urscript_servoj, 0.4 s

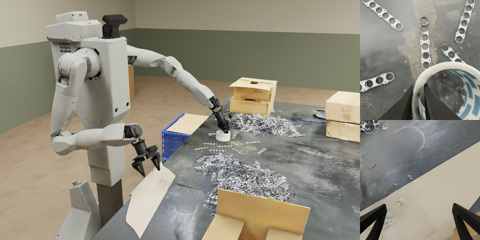R joints 16 -8 3 122 -52 -54 -59, 460 -275 124, 56 -25 -79, -42 -91 -1, 89. L joints 56 67 -89 -74 79 24 6, 639 504 67, 53 -15 -84, -26 -97 1, 15. Torso joints -83. Base. Camera 1118 -1494 893, -36 87 -34, 92 38 0
servoj([0.2713, -0.1404, 0.0501, 2.1207, -0.9098, -0.9435, -1.0345]) # right
rq_move(1) # right
servoj([0.9709, 1.1719, -1.5451, -1.2950, 1.3820, 0.4153, 0.1130]) # left
rq_move(213) # left
set_torso([-0.083])
set_base([0.000, 0.000, 0.0000])

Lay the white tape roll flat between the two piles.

rq_move(2) # right
servoj([0.9708, 1.1734, -1.5451, -1.2824, 1.3820, 0.4143, 0.1146]) # left
rq_move(255) # left
